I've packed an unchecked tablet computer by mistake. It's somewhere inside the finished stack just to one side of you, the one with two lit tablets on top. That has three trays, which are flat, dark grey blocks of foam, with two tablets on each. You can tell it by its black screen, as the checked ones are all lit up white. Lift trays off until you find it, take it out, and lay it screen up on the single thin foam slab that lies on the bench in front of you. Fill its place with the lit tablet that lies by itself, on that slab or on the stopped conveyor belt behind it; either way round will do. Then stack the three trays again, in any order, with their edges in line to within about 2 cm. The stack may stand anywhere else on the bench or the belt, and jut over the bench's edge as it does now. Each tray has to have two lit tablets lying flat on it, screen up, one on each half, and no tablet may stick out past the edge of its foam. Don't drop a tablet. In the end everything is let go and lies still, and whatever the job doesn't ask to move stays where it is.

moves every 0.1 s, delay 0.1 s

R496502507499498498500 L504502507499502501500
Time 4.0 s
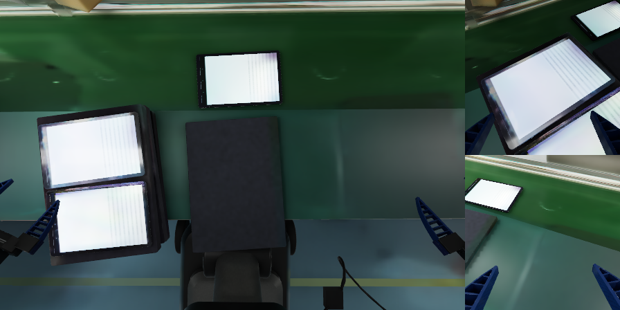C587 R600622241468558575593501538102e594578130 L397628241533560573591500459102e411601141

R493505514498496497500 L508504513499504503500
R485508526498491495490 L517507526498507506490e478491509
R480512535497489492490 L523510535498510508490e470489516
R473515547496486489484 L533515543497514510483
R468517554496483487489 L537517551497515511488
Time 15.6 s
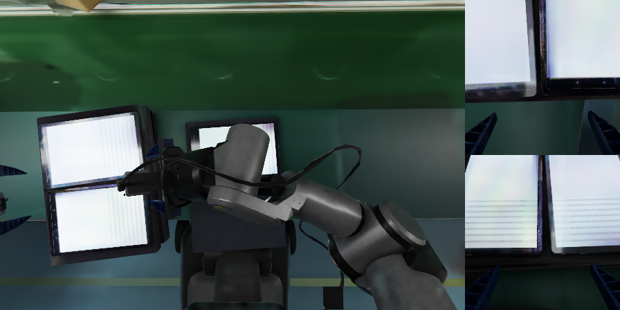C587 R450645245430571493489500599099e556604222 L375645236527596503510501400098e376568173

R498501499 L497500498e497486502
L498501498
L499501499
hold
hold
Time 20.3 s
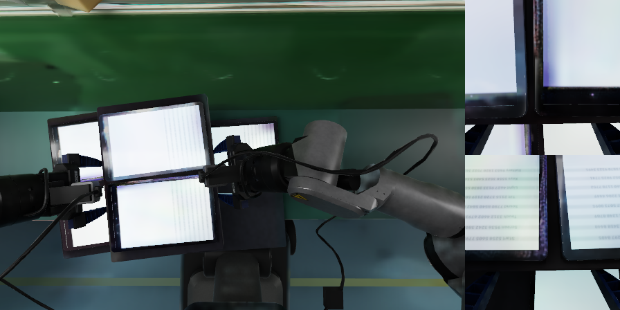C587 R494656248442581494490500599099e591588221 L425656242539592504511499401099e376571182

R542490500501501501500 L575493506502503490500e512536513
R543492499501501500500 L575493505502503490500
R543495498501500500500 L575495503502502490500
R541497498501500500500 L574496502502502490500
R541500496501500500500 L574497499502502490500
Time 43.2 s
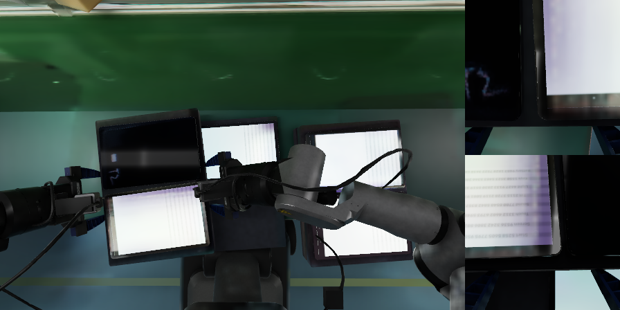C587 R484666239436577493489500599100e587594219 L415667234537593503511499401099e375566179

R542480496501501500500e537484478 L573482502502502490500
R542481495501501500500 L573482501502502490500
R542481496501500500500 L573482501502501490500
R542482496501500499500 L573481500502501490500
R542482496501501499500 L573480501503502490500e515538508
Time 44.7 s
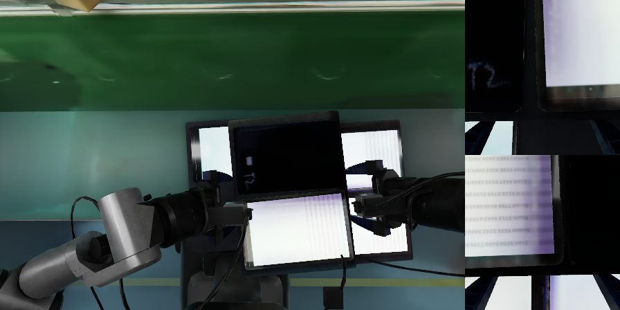C587 R574655234459591498492499600100e621547189 L505657231558581504507500400099e408610197

R544498495499502498500 L572485497501502489500
R544499495499502498500 L572485497501502489500
R543499496499502498500 L571484497501501489500
R543499496499502498500 L571483496501501489500
R534500497499501499500 L562484497501501490500
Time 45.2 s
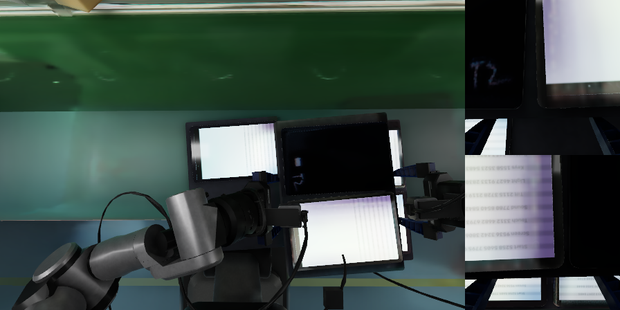C587 R600656232467595498493499600100e621541186 L531657230564577503506499400099e427617201

R526502497499501500500 L554486497501501490500e529499514
R512508498 L541493498501501492500e517497514
R501514499500501503500 L531497499502501493500
R492513499500501503500 L520498499501501494500
R489510499499501503500 L515496499501501495500
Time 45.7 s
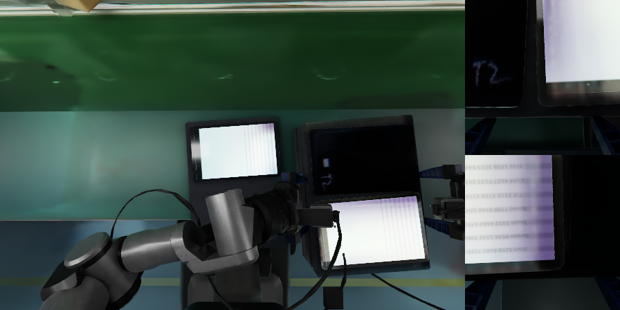C587 R616660231473596499494499600100e622545186 L546661229568573503505500400099e438617206

R490507500499500503500 L510496499500500496500e498496509
R492504499 L507496499500500497500e496495511
R494503498499500502500 L503498499
R497503498499501501500 L500501500500500499500
R500501499 L499501500
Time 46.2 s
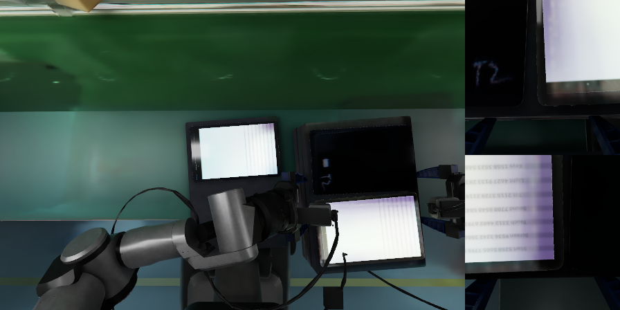C587 R617662231472596499494500600100e622548186 L546663229568573504505500400099e437616208

R503501500500500500500 L497501501
R505499500 L495499500e492496507
R506497501 L494497500e491495509
R504497501 L496497500
R503498501 L499498500
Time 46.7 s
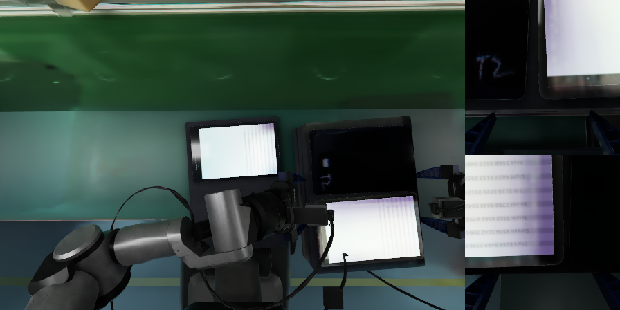C587 R618662231472596498494500600100e622547186 L545663230568573504505500400099e434615210

hold
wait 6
R500493500 L500492500
R500485500 L500485500
R500475501 L500475502
R500470501 L500469503
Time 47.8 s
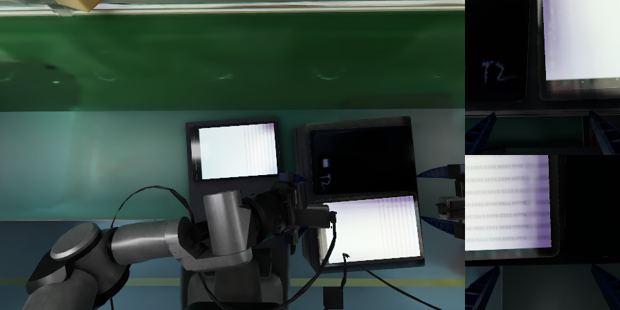C587 R618657232472596499494500600100e622544186 L545658229569573503505500400099e434614211

R500477504500500498500 L501474506503500501491
R500486506 L501484508504500501491
R498492513500500498500 L501491513504500501480
R498495518501500497500 L500494518505500501484e500490515
R495496527502500497500 L500496524508501502466e500488518
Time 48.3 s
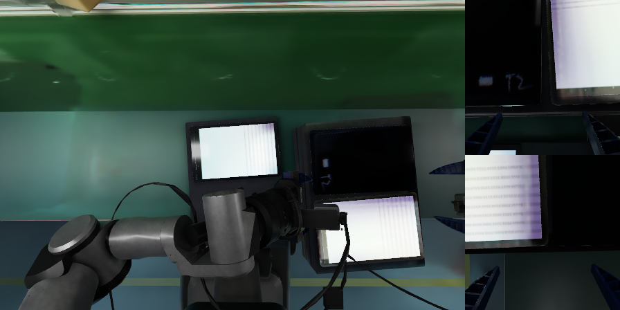C587 R619648236476597499495500600100e621539188 L545648234568573508505505400077e436611216

R495495530501500496500 L498497529510501503474
R493494536501501496500 L498496531510500503460
R493494536501501496500 L498495532510500503472
R493495532502500497500 L499496529509500503469
R495496526502500498500 L499497524507500502482
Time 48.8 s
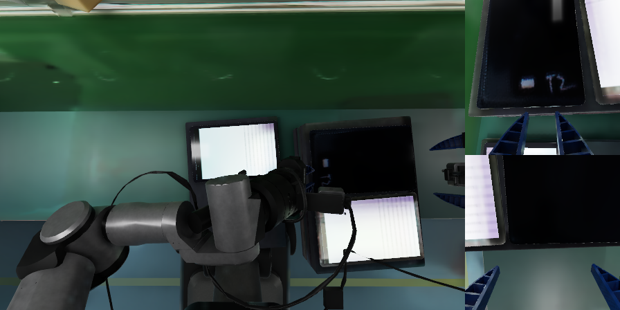C587 R617646251484599499496501600100e621547192 L544647248564574519503522403019e437607223

R496498517 L500498516505500501487
R497499512500500499500 L500498512504500501495
R498500506 L500499507
R498500503 L500500503e499496504
Le498497503
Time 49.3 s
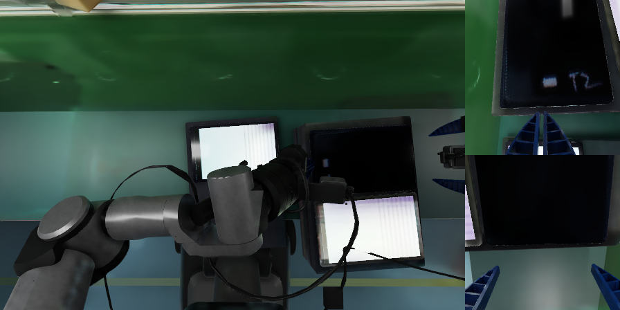C587 R616645256486599499496500600100e620551196 L545646253564574523503527404004e437605225

L499501501
hold
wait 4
R499509500 L500509501
R497518501 L501518501
R496524501 L502524501
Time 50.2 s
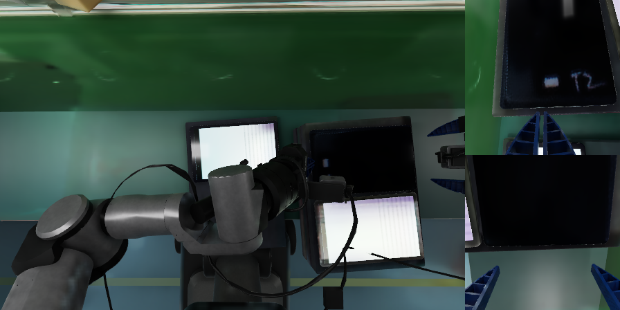C587 R616649256486599499496501600100e620553196 L544649254563574523503528404004e437605225

R496525501 L504525500
R496519501 L504519499
R495511500 L504512498
R495506501 L505506499
R495506500 L505505499
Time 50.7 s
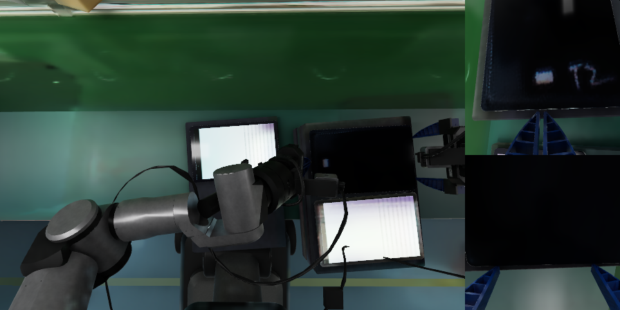C587 R614657256486599499497501600100e619559197 L546657254563574523503528404004e438607223

R494504500 L506502499
R494502500501499501500 L507500498500500499500e502495506
R493501501 L507498496e501494507
R491500500500499502500 L508496495500502498500
R489500500500499503500 L509494495500502497500
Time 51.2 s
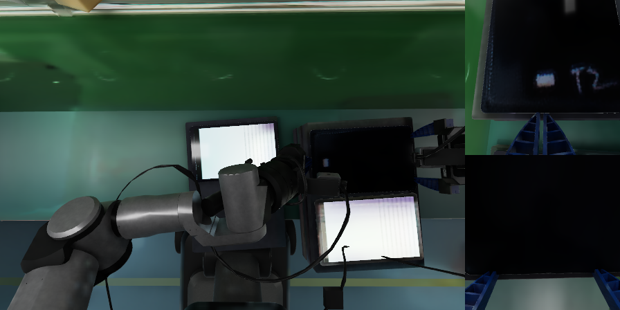C587 R613658257486599500496500600100e619559197 L547658255563574524504528404003e439606224

R487500500500499503500 L511493494500502496500
R487499501500499503500 L512491493500502496500
R484498501500499504500 L514488493500502495500
R485494501500499504500 L514484493500502496500e503494507
R485491501500499504500 L513480493500502496500e502492509
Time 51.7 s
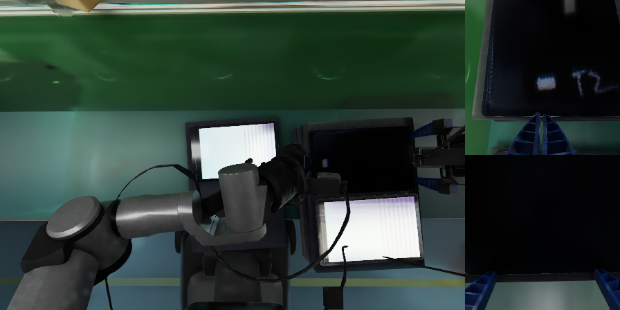C587 R612657256486599499496500600100e619559197 L547657255563574524504528404003e439605225

R485490501500499504500 L513479493500503496500
R485491502501499504500 L512480494500502495500
R484494503501500504500 L512483496501502495500
R484497503501500504500 L512486496501502496500
R484498503500499504500 L512487495501502496500
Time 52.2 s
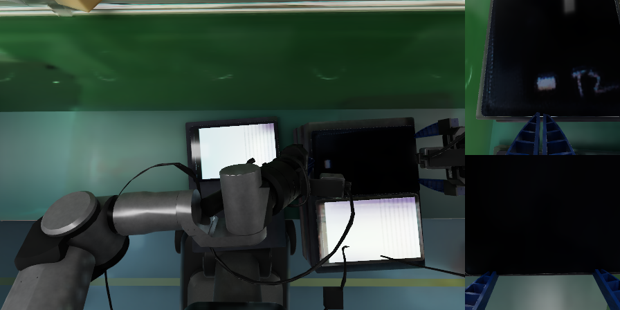C587 R613654256486599499496500600100e620557197 L547654255563574524504528404003e439603227

R485498503500499504500 L512487494500502496500
R485499503501499504500 L513488494500502496500
R485500502501499504500 L513488495500502496500
R485500502501500504500 L513488494501502495500
R485499502501499504500 L513488494501502495500
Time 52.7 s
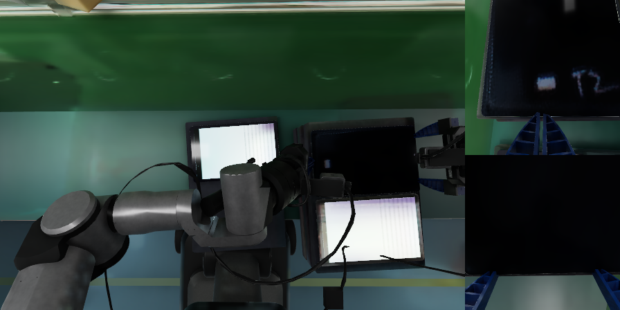C587 R612654256486599499496500600100e619557197 L547654255563574524504528404003e439603227

R482491503500499504500 L510481495500502496500
R478484504500499504500 L507473497500502496500
R466484511501499504500 L496473503500501497500
R455488514501499503500 L486478505499501499500
R442493516502498503500 L473484507499501500500
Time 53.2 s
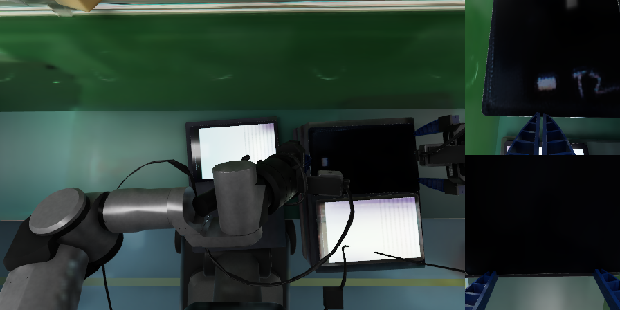C587 R608650257487599498497502600100e619556198 L543650256561575523504527404003e435601229

R433496517502497503500 L465487507498501501500
R427497510502497504500 L459490501498500502500
R424496504502497504500 L456489495498500502500
R426496491501497503500 L458490483497501502500e463496485
R427496484501497503500 L459491476498501502500e464498480
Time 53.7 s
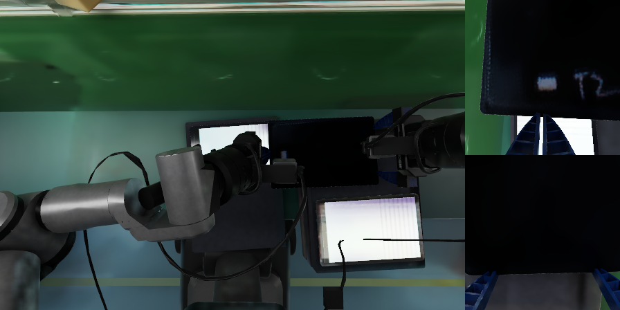C587 R579649260490599499497501600100e616561206 L513649259551583522504523403003e415594227

R432497475501497504500 L463491467497501501500
R434496470501497504500e493502512 L464491462497501501500
R439496465501497504500e492500514 L469492458497501500500
R440495466502496504500 L470493457498501500500
R447497467502497504500 L476493460498501500500
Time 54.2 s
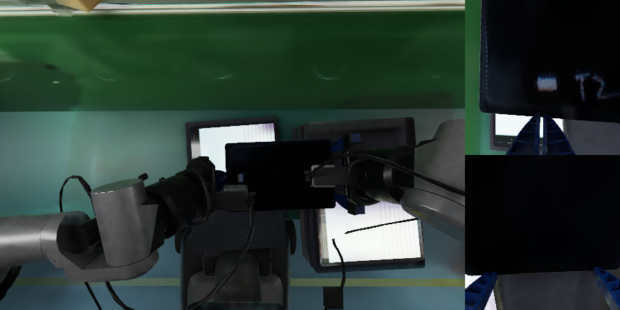C587 R554649244492600499497501600100e612564212 L489648243542588520505519402003e398589216

R454497469501497504500 L484494463498501499500
R464501476501497504500e491502513 L493497471499502497500
R469504483501498505500e492498513 L499501475499502497500
R473512485501499505500 L502509476499502497500
R472520483501499505500 L502516474499502496500
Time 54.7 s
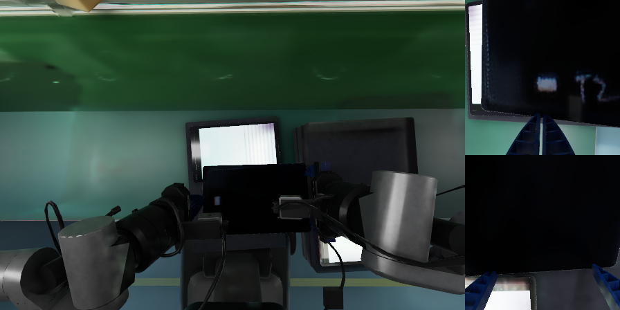C587 R544652233493600499495500600100e608568216 L479651232538590519505518402002e388586207

R467530475500499505500 L499526469498501496500
R464536470499499505500e481529507 L498532466498501497500
R466537470499499505500e480526506 L500534466497501496500
R467536476500498505500 L503534470497501496500
R471531484499499506500 L508528479498501496500
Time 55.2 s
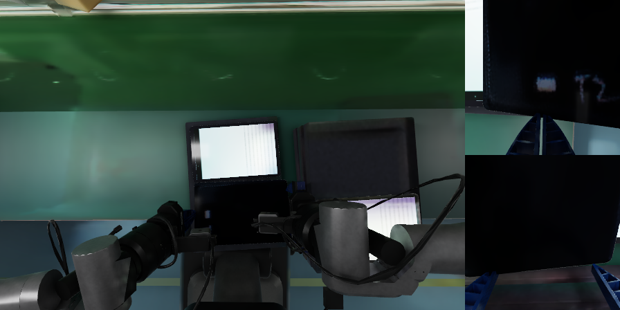C587 R535671221494600500494499600100e601581218 L469671219535592518505517402002e385589193

R477526490499500506500 L514522487499501494500e507516480
R483517498501500505500 L517512493500501494500e507514484
R485510500501500505500e495502504 L516506495499500494500
R487504501500500504500e496497507 L514501497499500495500
R491503501500500503500 L511499496499500497500
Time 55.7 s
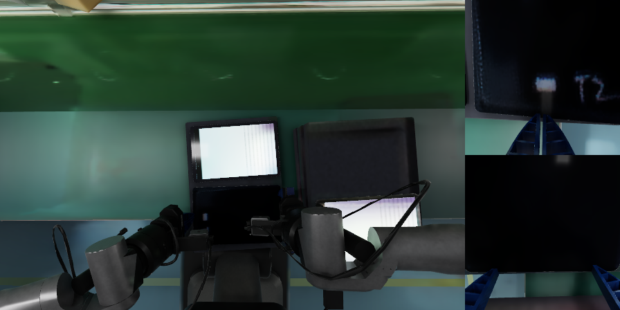C587 R533680218493600500495500600100e598587217 L468680217535592517504516401002e386592187

R494502502500500503500e500495505 L507499497
R500502501500501501500e500493506 L503500497500500499500
R500500500500500500500 L500500500
L500500500
R501496499
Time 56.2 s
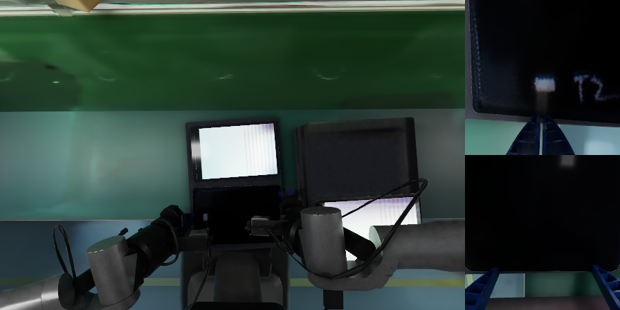C587 R533680218493600500494500600099e597585219 L468681217535592517505516401002e386592186

R501495498
R501497499 L501499500
hold
R504502502 L498496498500500501500
R507504505 L495494497
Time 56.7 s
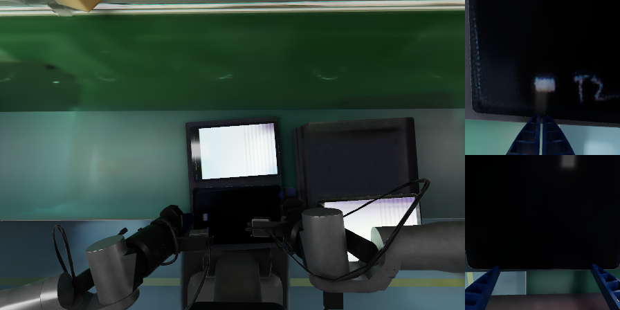C587 R534679218493600500494500600099e598584219 L468681216535592517505516401002e386592186

R506503504 L497496499
R503501501
hold
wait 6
R499492502 L500492501
R499485504 L500484503
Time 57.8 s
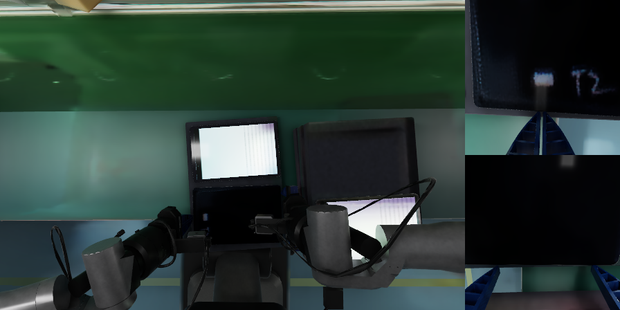C587 R536679219493600499495501600099e599582219 L467678216535592517505516401002e385590188

R500481519 L498481517501500502500
R500480530 L497481529502500503500
R500485551 L496486547504500503500
R500491563 L495492558505499504500e510506525
R501493572 L494494567506498506500e514510526
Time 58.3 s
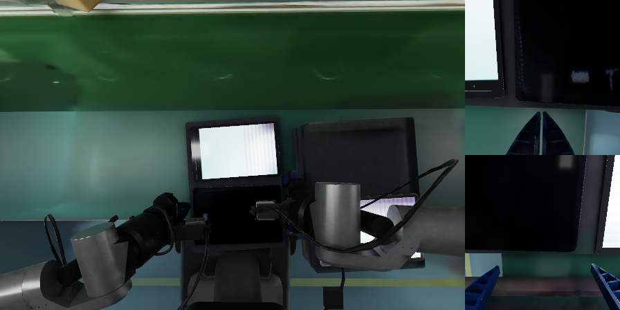C587 R536672235493600498494501600099e598576224 L466671233530593520504520402002e386589196

R499493571 L497493566505498505500
R499494562 L497494558505499504500
R499495552 L496495549504499504500
R499496535 L497497532502499503500
R499497525 L499497523502499502500e508504508
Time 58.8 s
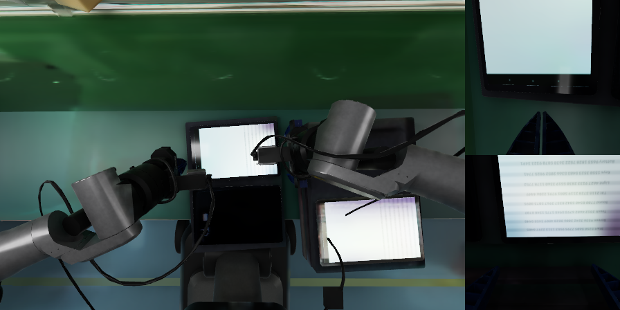C587 R537669263493600500494500600099e592572231 L464668259523593527505527404002e392591207

R499498511 L499500510e505504502
R499499504 L500500503
hold
hold
R497508500 L501509500
R496517500 L502518500
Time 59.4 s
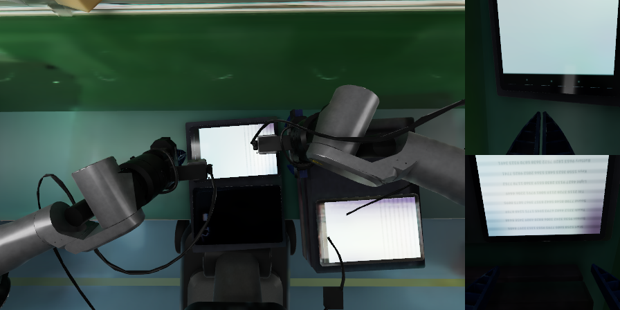C587 R536669266493600500495500600099e590572233 L464669261522593528505528404002e394592209

R496524498 L502524499
R497526498 L502526499
R496519498 L503519499
R497512498 L503512499
R496508499 L504508500
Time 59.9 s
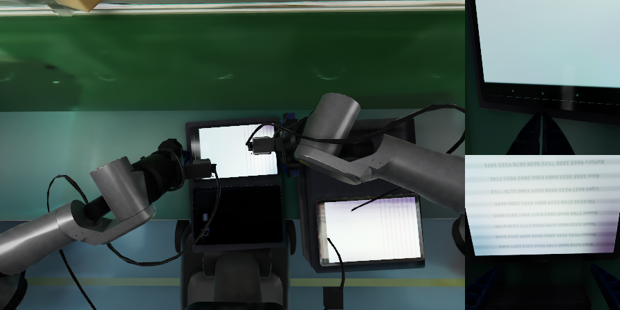C587 R534679265493600500495500600099e586578233 L466679261522593528506527404002e397597208

R497507499 L503507500
R495504499500499501500 L504504499
R495501499 L505501500500501499500
R493500499 L506499499
R490499499499500502500 L508498499500501498500
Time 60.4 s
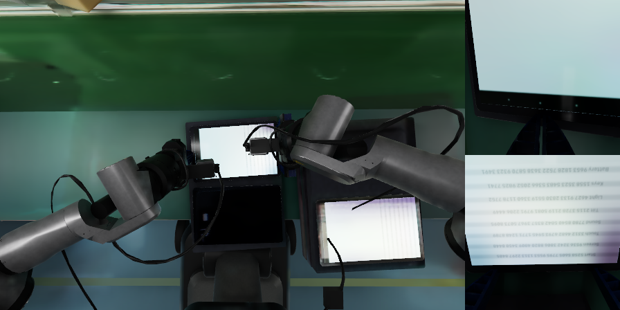C587 R533681265493600500494500600099e585579233 L467680261522593528505527404002e399598208

R487498498499499503500 L511496499501501497500
R484496498500499504500 L514495499501501496500e503505497
R481495498500499505500 L517493499501502496500
R478493498500499505500 L519491499500502495500
R479490499501499505500 L519488499501502495500
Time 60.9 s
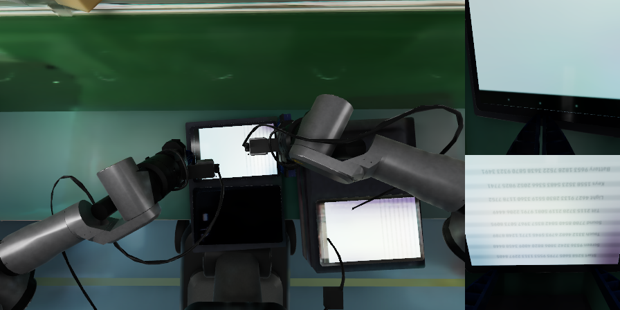C587 R533681265493600499494501600099e584579233 L467680261522593528506527404002e399599207

R480488500501499505500 L519485500501502495500
R480486501501498505500 L519483501501502495500
R480486501500499505500 L518483501501502495500
R480489500500499505500 L518486501502502495500
R480492500501499505500 L519490501502502495500
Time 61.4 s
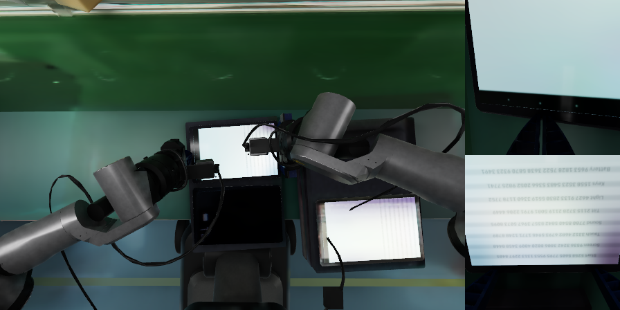C587 R533678265493600499494501600099e585578233 L467677261522594528506527404002e398598208

R480494500501499505500 L519492500501502495500
R480495500501498505500 L518492500501502495500
R480495500500498505500 L519492499501502495500
R480495500500499505500 L519492499501502495500
R480495499500499505500 L518492500501503495500
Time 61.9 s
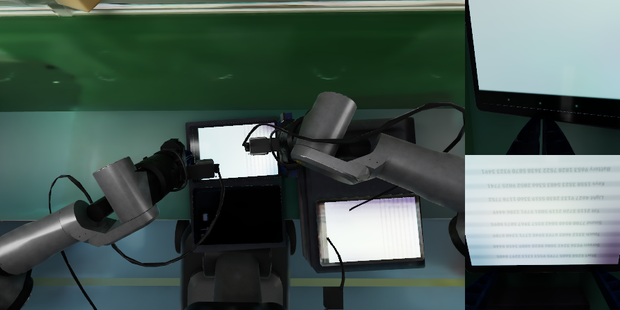C587 R533677265493600499494500600099e585577233 L467677261522593528506527404002e398598208

R480495499501499505500 L518493500501503495500
R481486499501499505500 L519484500501502495500
R482478499500499505500 L520475500501502495500
R487466501501499505500 L524462501501503494500
R490458501501499505500 L527455500502503493500
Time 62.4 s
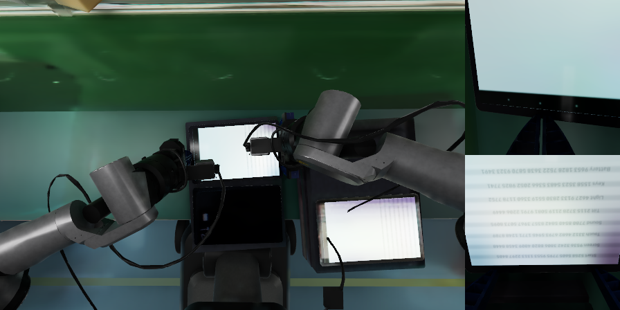C587 R534671264493600499494501600099e589573233 L468671261522594527505526404002e398596210

R499453501501498505500 L534451500502503492500
R506452500501498506500 L540450499502504492500
R518459500501499506500 L551455499502505490500
R527467498501499505500 L559462498502505488500
R534479496501500505500 L566472496502505487500e526502524
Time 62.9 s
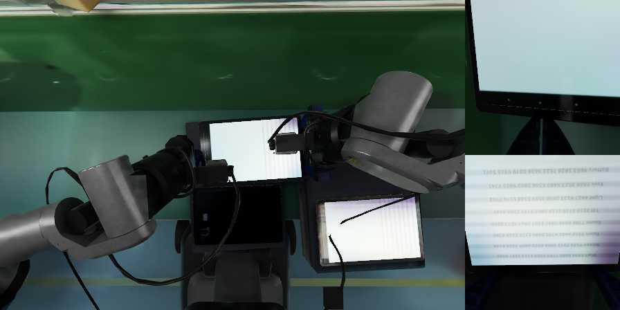C587 R548652264491600499494501600099e601561226 L483652260530591527505527404002e403594217

R538487496501500505500 L569479495502505487500e529504524
R541492495500500505500 L571484495502506487500
R540494496500500505500 L571487495502506487500
R541496496501501505500 L572487496502505487500
R541497496500501506500 L572487496502505487500
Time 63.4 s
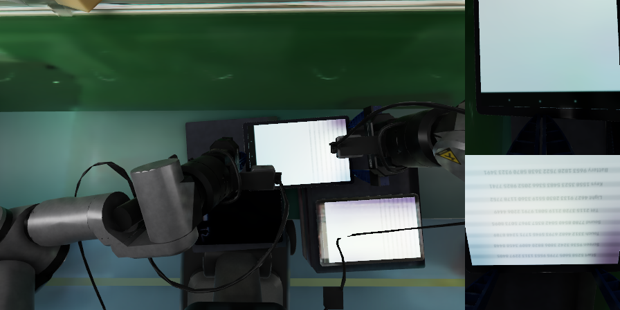C587 R576649261489599500494500600099e613551212 L511649258544586526504526404002e418599224

R542498496500501505500 L572486495502505486500
R541499496500501505500 L571486495502505486500
R537499496500501505500 L567487494502505487500
R535500496500501505500 L564486494502505487500
R524504497499500505500e503507493 L554491494502504489500
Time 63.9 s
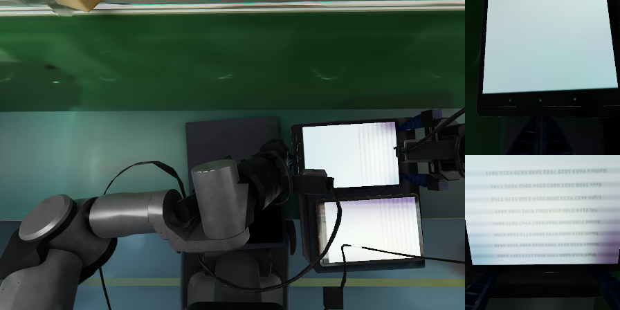C587 R601648259487599500495499600100e618546203 L536648256557579524504527404002e433604226

R516509498499500504500e501512497 L546495495501504490500
R501516499499500505500 L532503495501503493500
R493521499499500505500 L524507495501502494500
R487518499500500505500 L516506496501502496500e504498502
R486514499499500504500 L512502496500502496500e501496505
